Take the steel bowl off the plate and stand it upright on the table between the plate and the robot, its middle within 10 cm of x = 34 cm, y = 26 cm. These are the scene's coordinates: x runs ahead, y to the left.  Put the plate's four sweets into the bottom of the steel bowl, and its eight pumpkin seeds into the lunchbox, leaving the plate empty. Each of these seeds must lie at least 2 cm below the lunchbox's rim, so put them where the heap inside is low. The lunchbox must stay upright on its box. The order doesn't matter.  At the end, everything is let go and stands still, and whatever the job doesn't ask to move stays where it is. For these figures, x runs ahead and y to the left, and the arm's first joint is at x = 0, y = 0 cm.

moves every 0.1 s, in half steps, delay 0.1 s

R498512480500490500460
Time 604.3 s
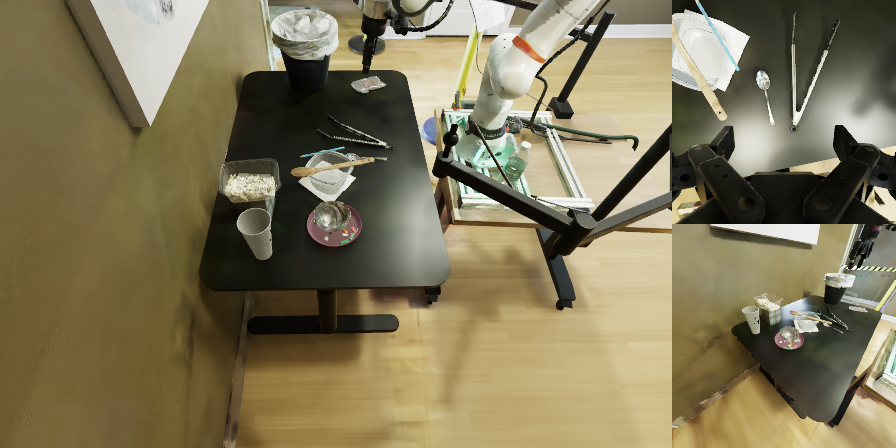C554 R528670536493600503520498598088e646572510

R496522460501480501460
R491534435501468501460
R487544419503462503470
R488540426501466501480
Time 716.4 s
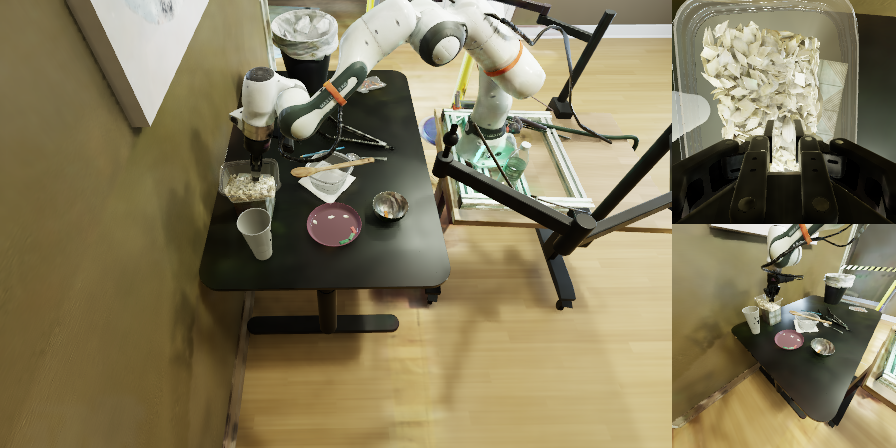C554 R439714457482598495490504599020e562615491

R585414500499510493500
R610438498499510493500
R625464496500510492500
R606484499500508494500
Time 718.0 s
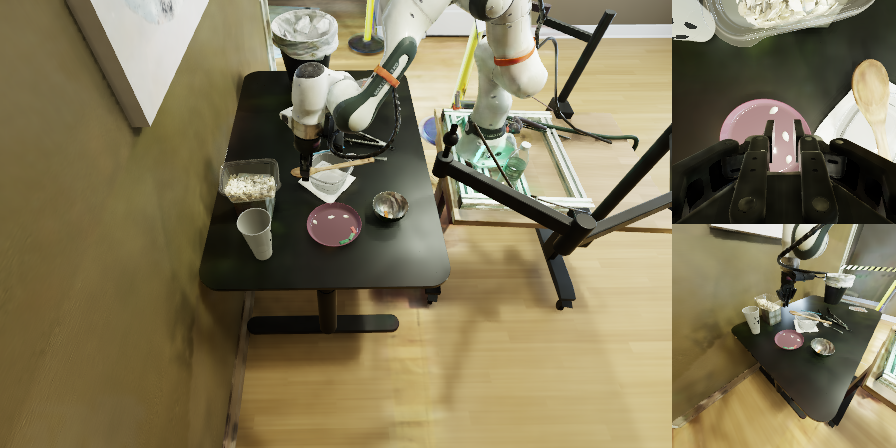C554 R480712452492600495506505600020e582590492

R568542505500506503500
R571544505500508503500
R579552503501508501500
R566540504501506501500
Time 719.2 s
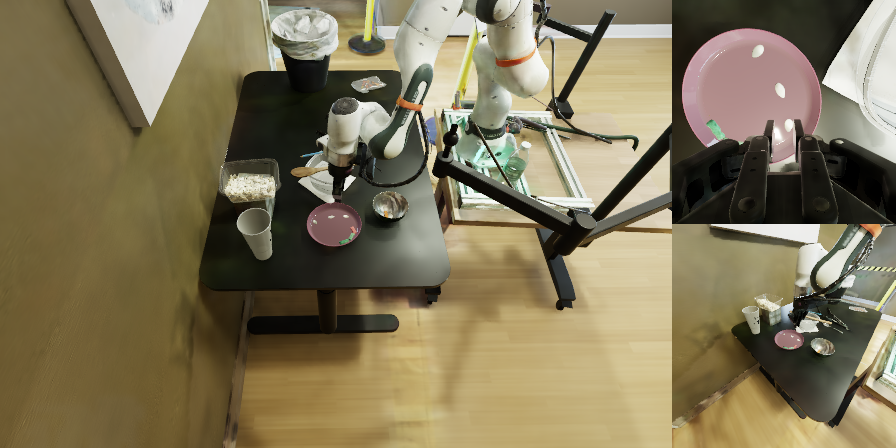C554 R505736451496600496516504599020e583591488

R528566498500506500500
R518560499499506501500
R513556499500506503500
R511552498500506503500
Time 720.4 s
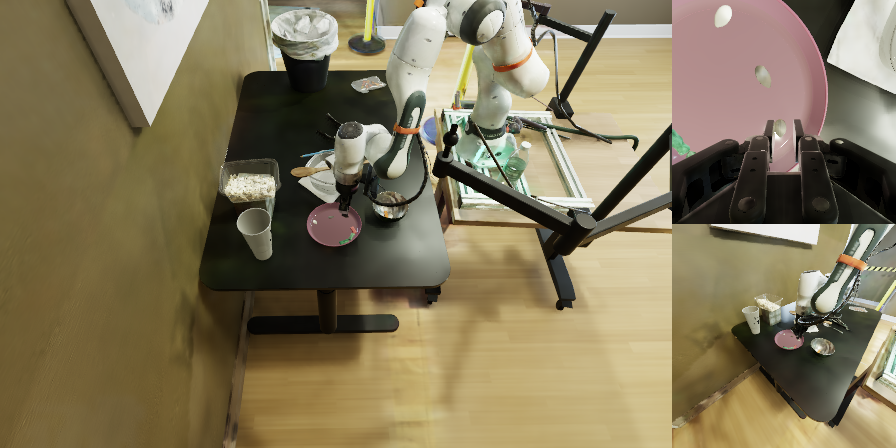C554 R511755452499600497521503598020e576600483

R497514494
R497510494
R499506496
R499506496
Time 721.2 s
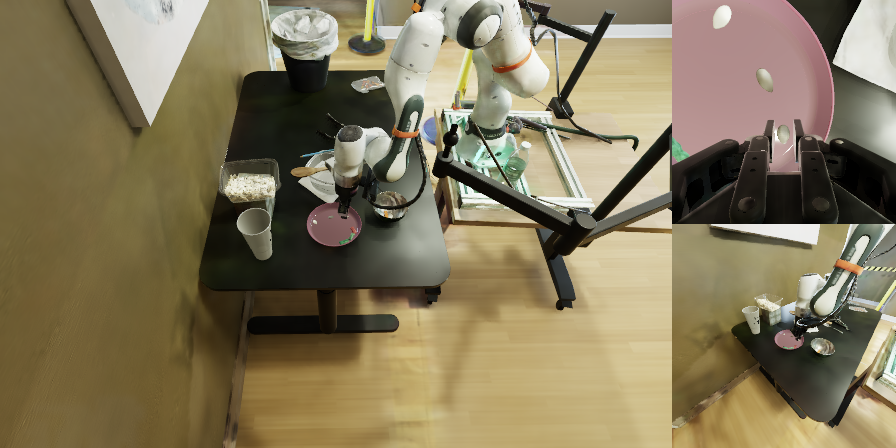C554 R510757451498600497522504597020e574601482

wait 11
R500500500
R499502499
R500504500
R500506500
R499506501
R499506501
R499506501
R497506500
R497506500
R497506500
R497506500
R497504500
R497504500
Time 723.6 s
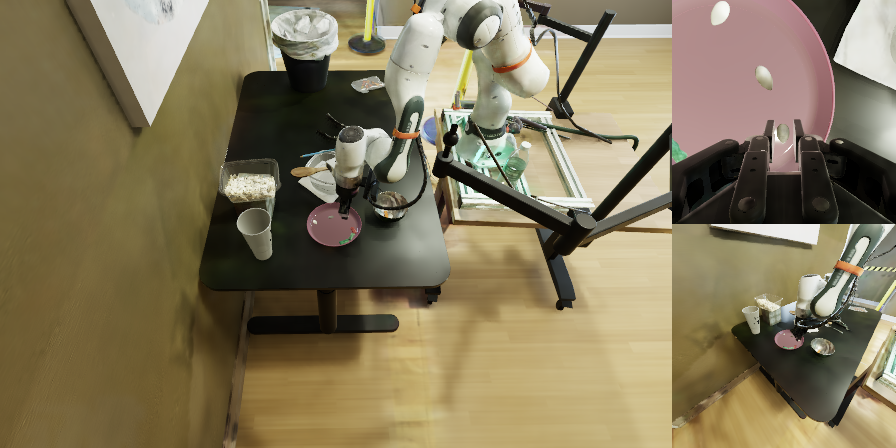C554 R511758451498600497522504597020e574602482

R497504500
R497504500
R497504500
R497504500
R497504500500500500479
R497506500500500500479
R499504501500500500483
R499504499500500500489
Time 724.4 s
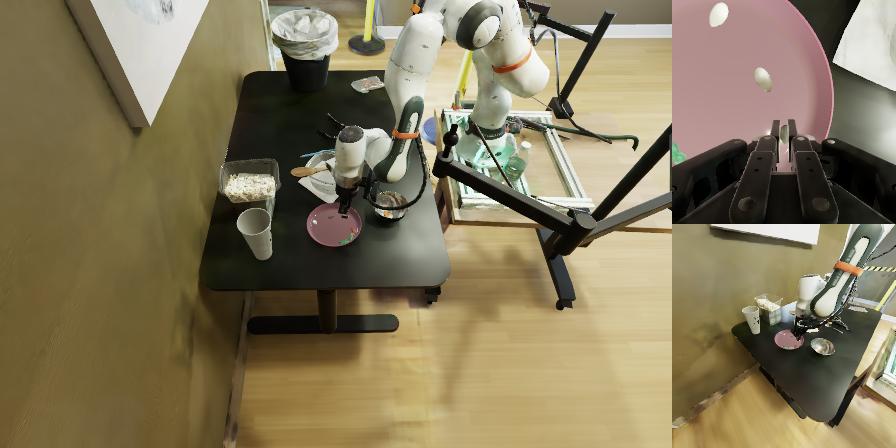C554 R510758451498600497522504597010e574602482

R499504499500500500489
R499504499500500500489
R499504499
R499504499
R499504499
R499504499
R499504499
R499504499
R499504499
R499504499
R499504499
R499492499
R499480499
R499448499
R500414500
R487378501501496501490
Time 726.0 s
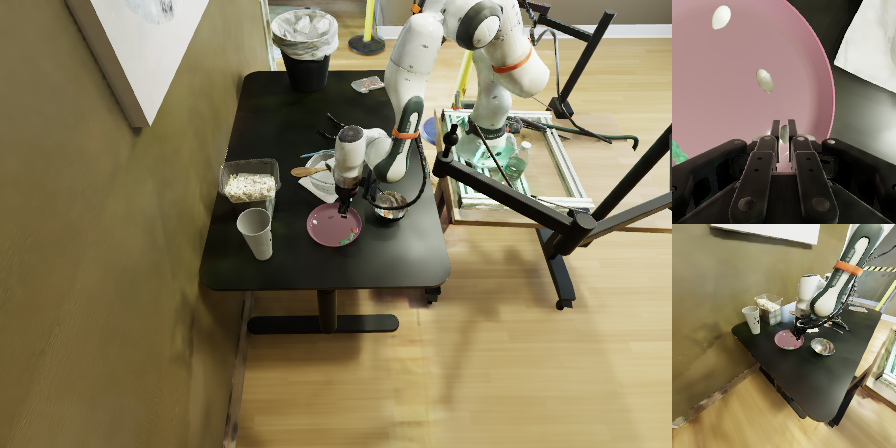C554 R509757451497600496522504597010e575601482

R479348504501492501490
R456336508503488503490
R437336512501482504490
R422346519503478506490
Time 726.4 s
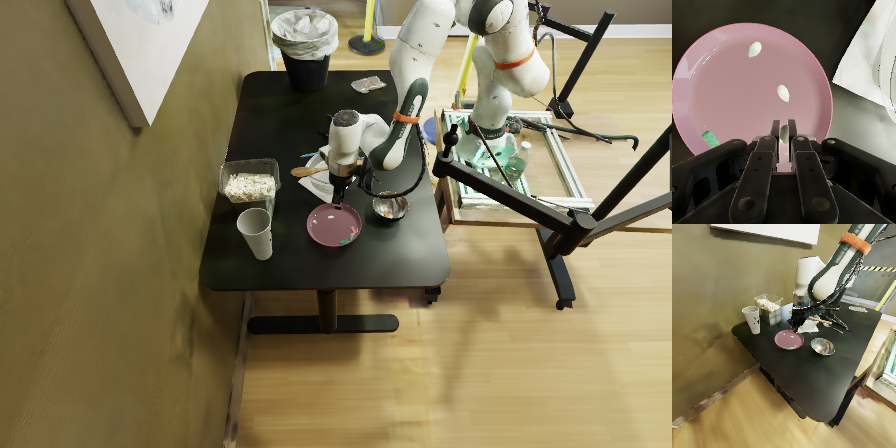C554 R503741449495600495521505598010e580594486

R412358520503478506490
R406366522504478504490
R402370524504476504490
R396374523504476504490
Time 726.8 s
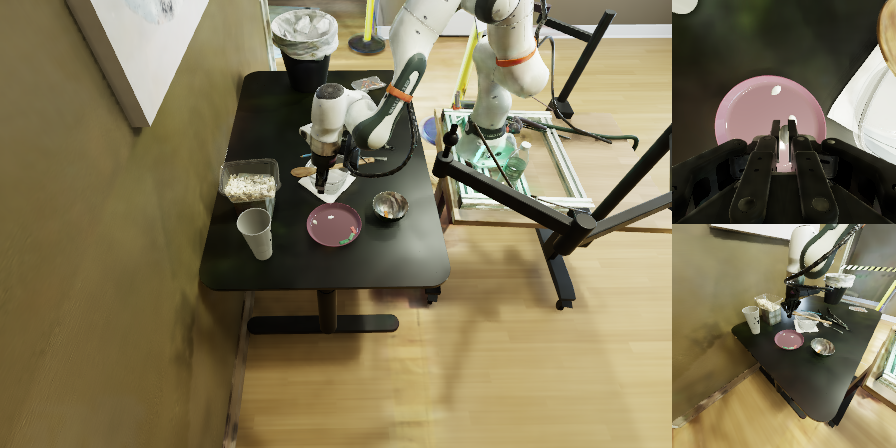C554 R488721449491599494512507599010e584590489

R392376522505476506490
R397398519507478504490
R402422518506482503490
R405446515506482503490
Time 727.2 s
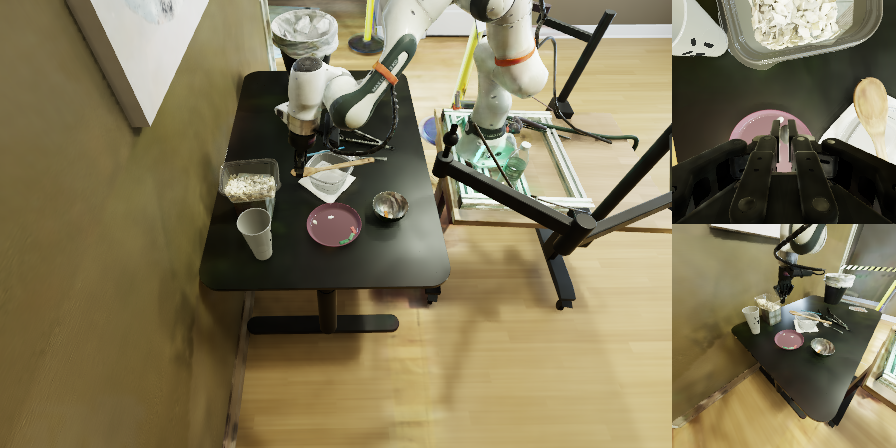C554 R473705450488599494503507600010e582590491

R429466515504486502490
R423478514504486502490
R417482514504486502490
R405480512504484502490
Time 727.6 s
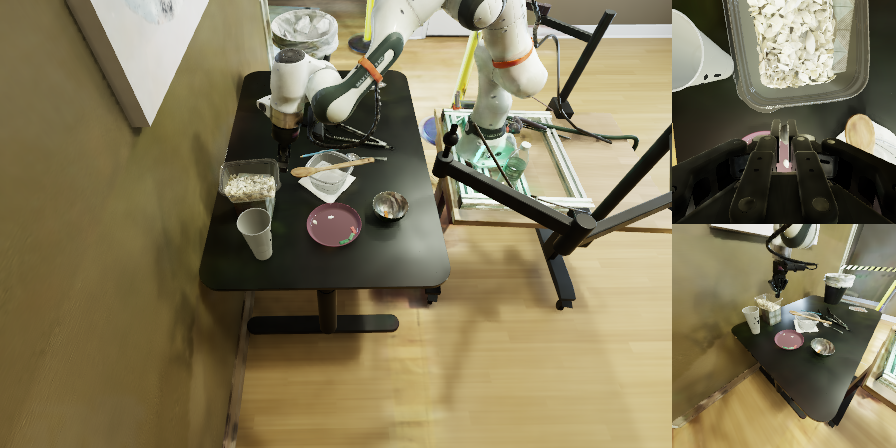C554 R461701451486599494497506600010e577595491

R423480512504488502490
R420494511504488502490
R419510510504486502490
R416518510503486503490
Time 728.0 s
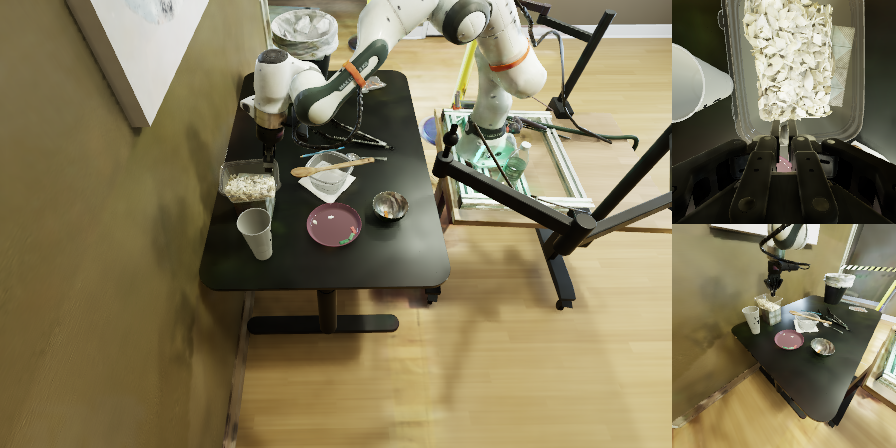C554 R450702451484599494493505600010e570603490

R429514512503488503490
R444518514503488503490
R459518511504488502490
R469514510504488502490
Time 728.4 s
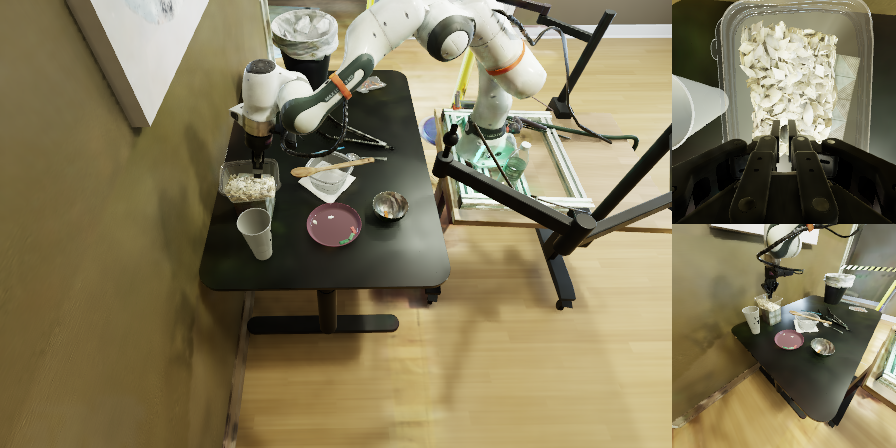C554 R441709451483598494488504599010e564612489

R474508510503490503490
R477502511503490503490
R480490513503492503490
R480488513501494504490
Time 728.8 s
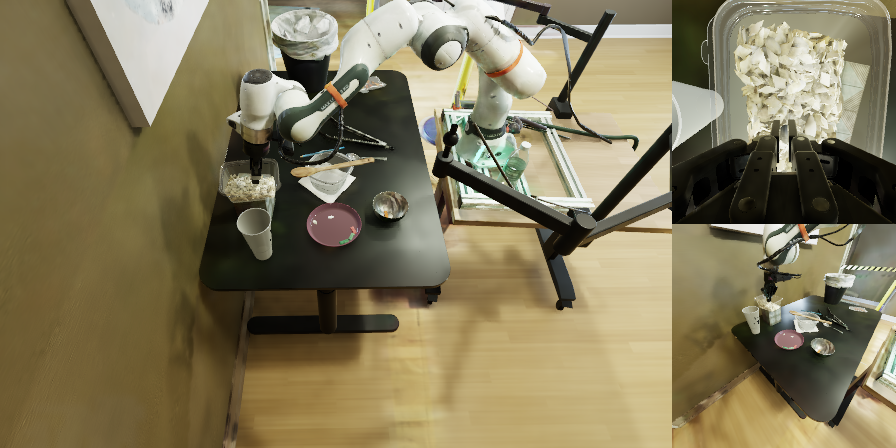C554 R439714451483598494485503599010e561617488

R481488512501494504490
R483490514501492504490
R484492512501492504490
R484492512501492504490
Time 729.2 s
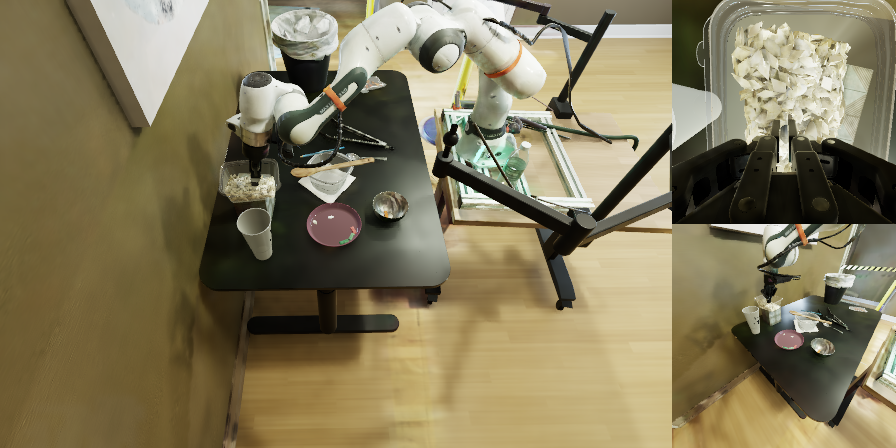C554 R439716451483598494484503599010e560619488

R485488514501494504490
R485482514500494503490
R485476514
R488476514
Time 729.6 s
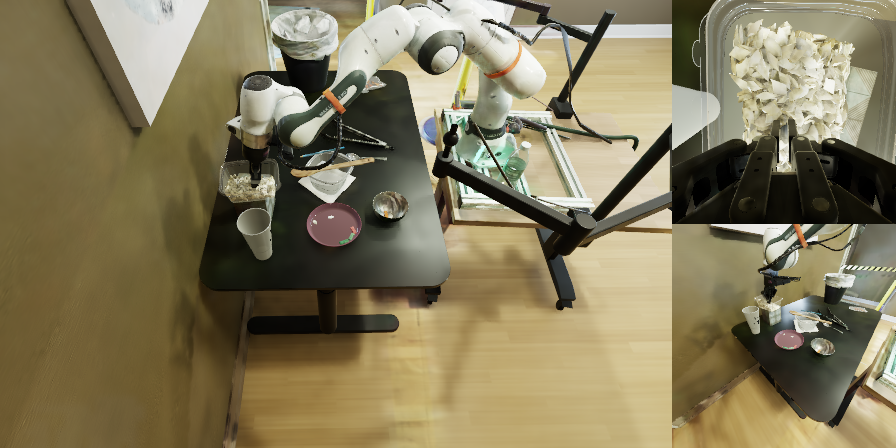C554 R438718450482598494483503599010e560620488

R488476514
R490476512
R492480512
R497484508
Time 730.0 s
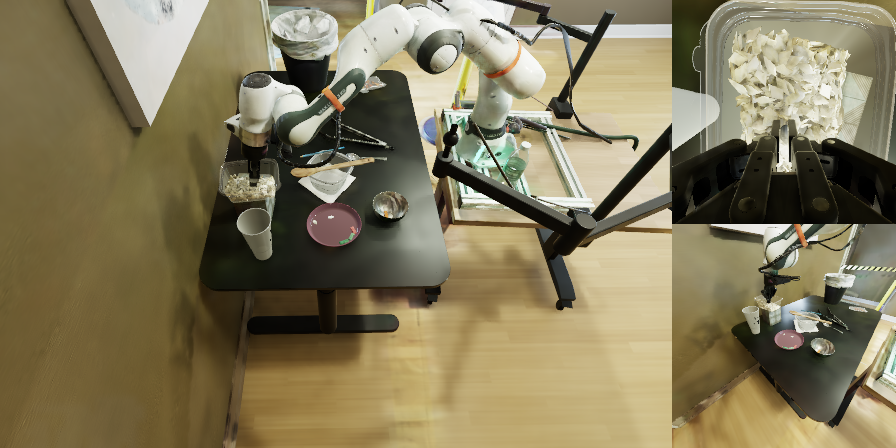C554 R437717451481598493482503598010e560620489

R503490506
R507494502
R508496500
R508496500
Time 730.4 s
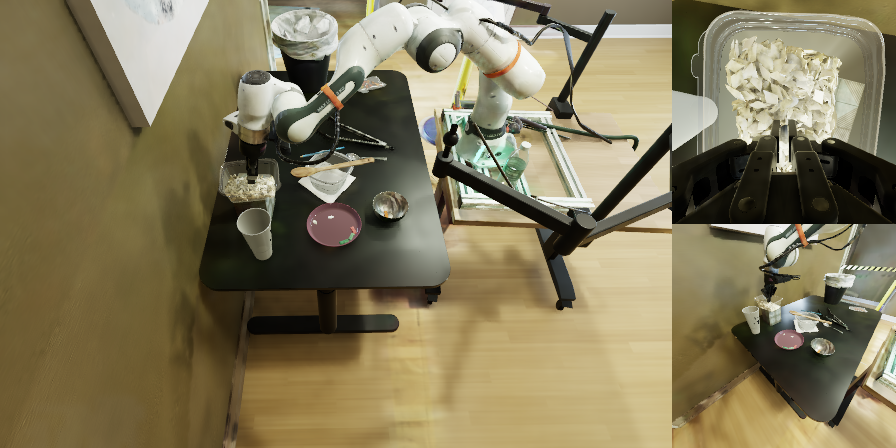C554 R436716452481598493481503598010e559620490

R507496502
R506496500
R504498502
R504500502
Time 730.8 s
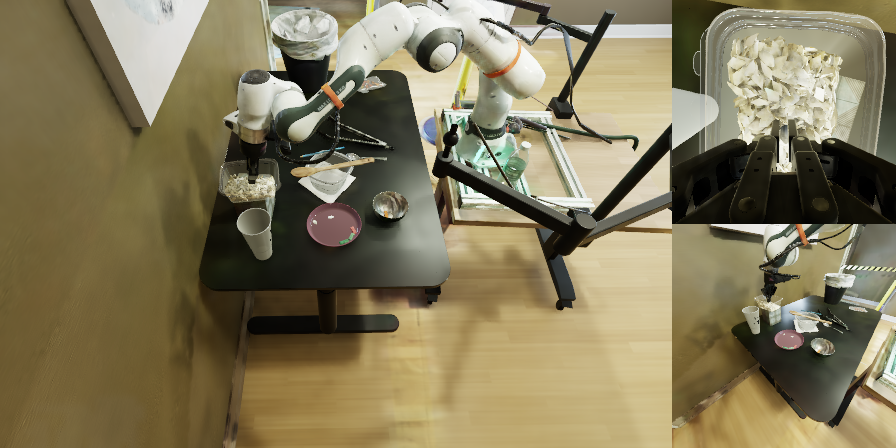C554 R436715452481598493481503598010e559620490

R503502500
R503502500
R503502500
hold
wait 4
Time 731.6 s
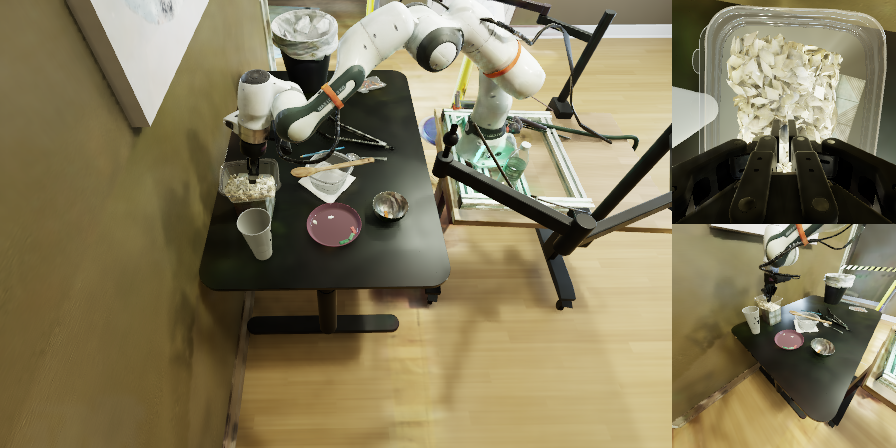C554 R437715452482598493481503598010e559620490

hold
R500498500501502501518
R500498500501502501518
R506474503503498500518
R508452506503496497509
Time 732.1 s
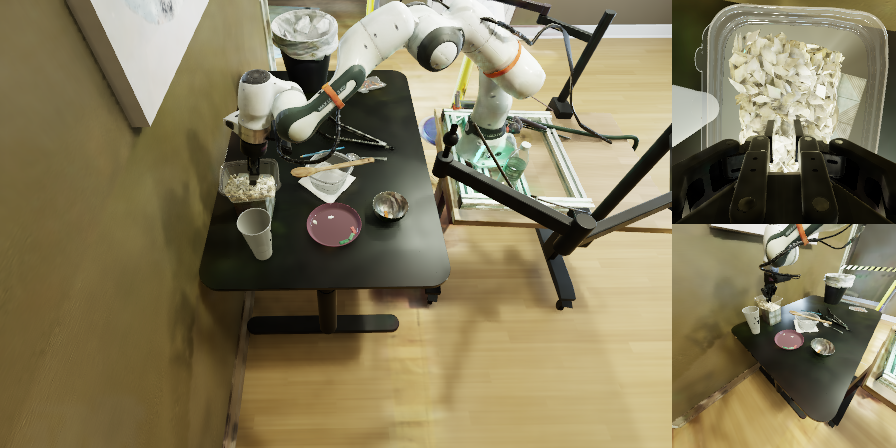C554 R437715452482598494480503598024e560619490

R534422507504490493500
R559402508505486490500
R583420504505484490500
R602446501505484490500
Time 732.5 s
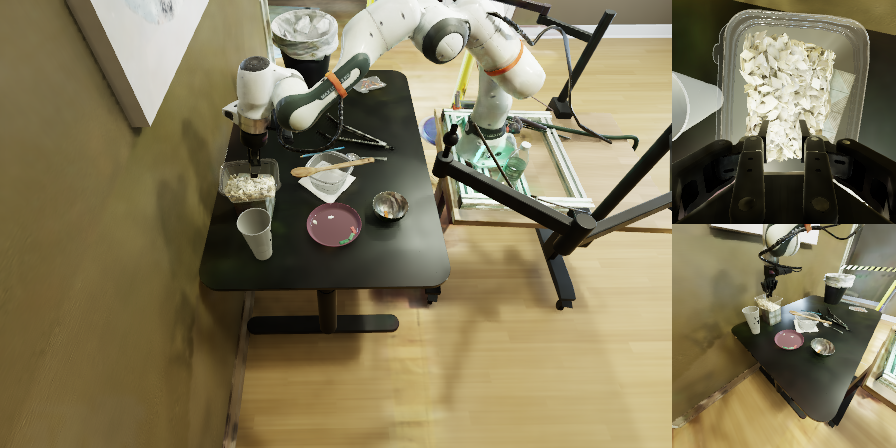C554 R440705452484599495477501597029e563613491

R613472498505484490500
R593490498503488492500
R591506497502488493500
R589516496502488496500
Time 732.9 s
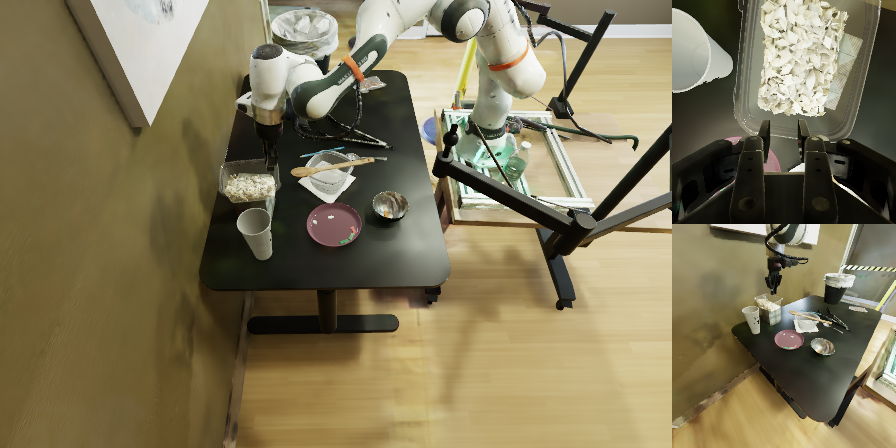C554 R454699452489599496472500596029e571601492

R592524496500486497500
R575520495500488497500
R572528495500488497500
R568538494499486499500
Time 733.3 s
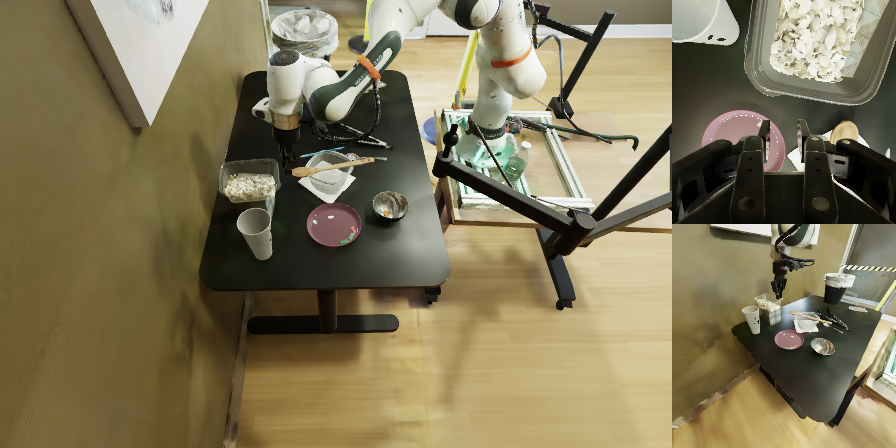C554 R467703452493600497468500595029e576595493

R570548492499486499500
R555542492500488500500
R551548493500488500500
R547552492499486499500
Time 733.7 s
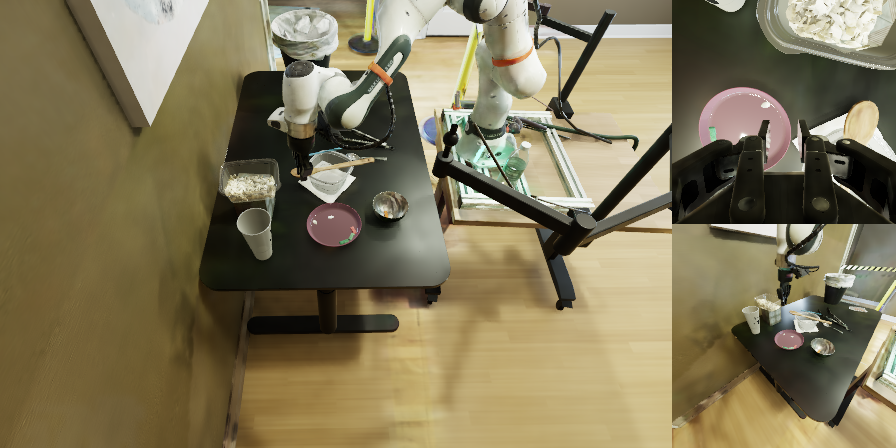C554 R477710451496600498464501593029e580592493

R548562490499486499500
R536552491499488499500
R534556490499488499500
R534560487499488499500
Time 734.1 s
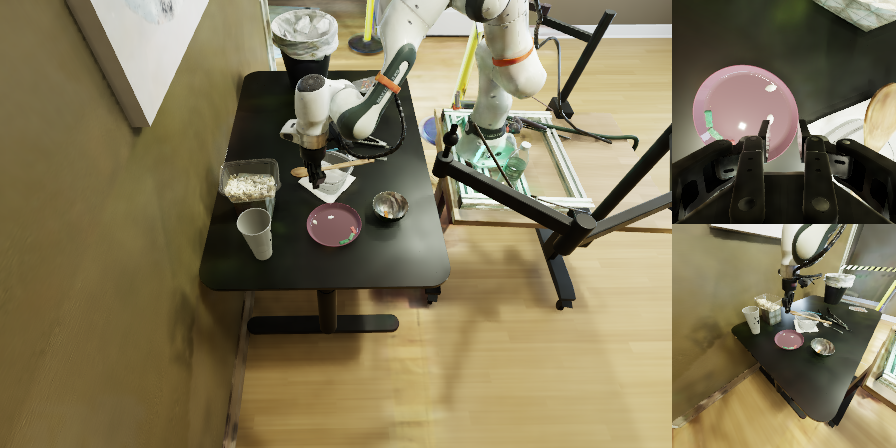C554 R486719451499600498459501591029e580591493

R537570487499486499500
R527562485499488499500
R520572487499488499500
R515580486499488499500
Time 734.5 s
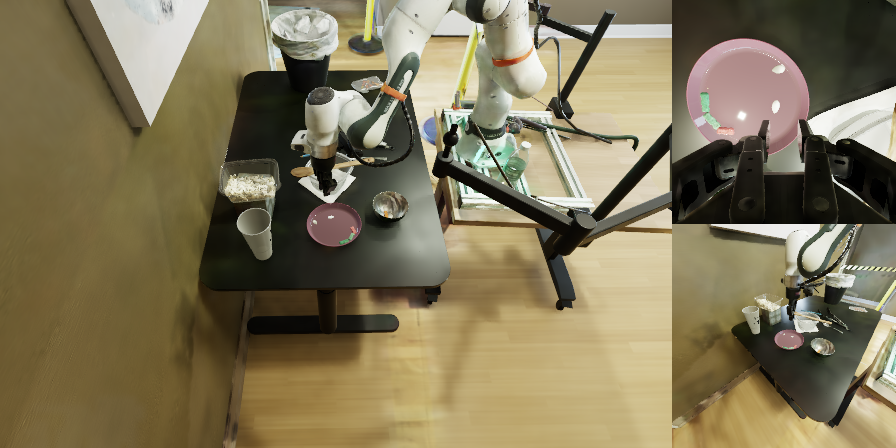C554 R494728451502600499455501589029e580592492

R513590485499486499500
R506578483497488500500
R498576483496490498500
R491570484496490498500
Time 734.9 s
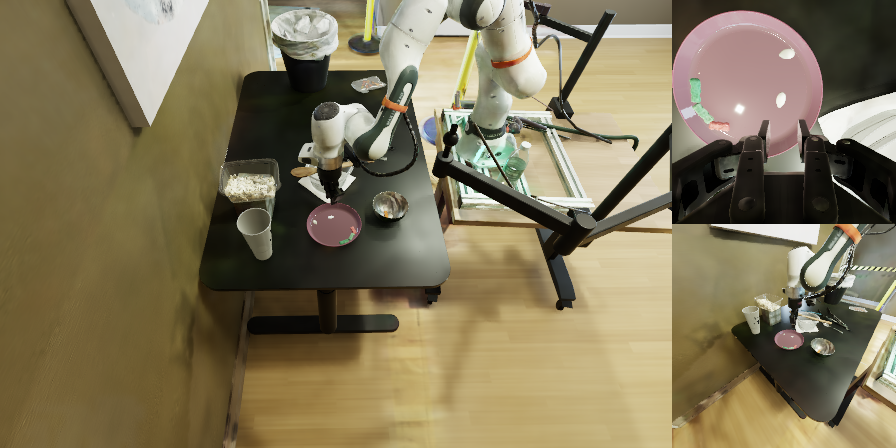C554 R499738452504600500451502587029e577596490

R486564485496490498500
R482558484497490500500
R477548484497492500500
R472542482496494501500
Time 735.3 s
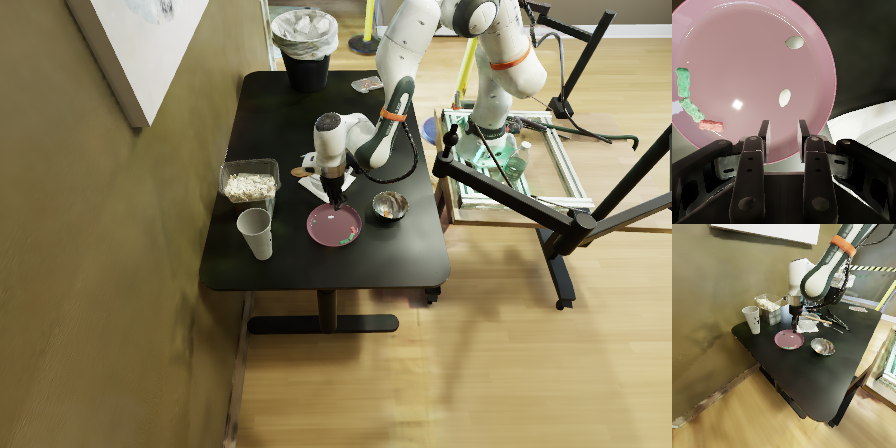C554 R502746452506600501448503585029e573599489

R470536479496494501500
R468534481496496501500
R468534481496496501500
R468534481496496501500
